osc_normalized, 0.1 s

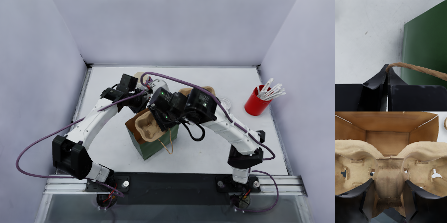R 166 34 343, 50 38 -78, 62 -79 1, 42. L 308 136 186, 39 -46 -80, -76 -65 1, 2. Camera -177 19 965, 52 1 -86, 0 -100 -1

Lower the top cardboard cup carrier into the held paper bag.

[0.000, 0.000, 0.000, 0.000, 0.000, 0.000, 0.34, 0.006, 0.002, -0.002, 0.004, -0.002, 0.006, 1.00]
